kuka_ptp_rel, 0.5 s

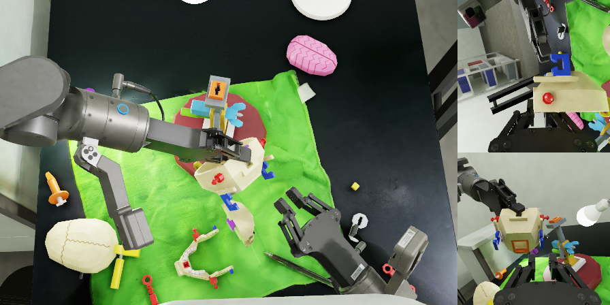R joints 12 59 -90 -108 33 -59 -25, 262 -67 176, 75 64 17, 65 -68 -34, 19. L joints -85 58 105 -113 28 -38 -9, 308 0 238, -7 -85 -53, 11 52 -85, 13. Camera 105 19 891, 30 -1 -95, -3 -100 0

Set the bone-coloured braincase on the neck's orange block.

R: PTP_REL {A1 -2.80, A2 -0.05, A3 3.32, A4 -0.11, A5 0.61, A6 0.83, A7 1.95}
R: GRIP(19.5)
L: PTP_REL {A1 -0.95, A2 -1.34, A3 -3.46, A4 2.40, A5 22.68, A6 -5.72, A7 12.00}
L: GRIP(0.0)
